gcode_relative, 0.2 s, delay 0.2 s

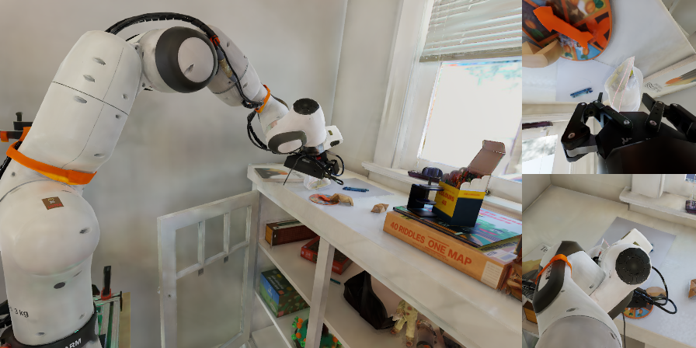R 748 312 443, 55 45 -71, -53 84 12, 88. Camera 141 -491 691, 40 88 -26, 91 -40 7

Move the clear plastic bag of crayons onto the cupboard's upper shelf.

G4 P0
